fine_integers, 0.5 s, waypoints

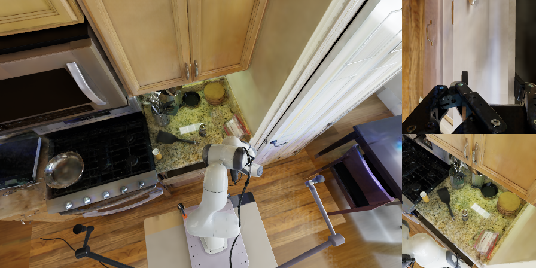R 387 -266 -82, 50 36 -79, 84 1 54, 59. Camera 4 59 1400, 42 -11 -90, -25 -97 0
38721,-26607,-8245,18843,21335,9565,5945

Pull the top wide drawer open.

30673,-26813,-7385,21698,23242,7609,5981
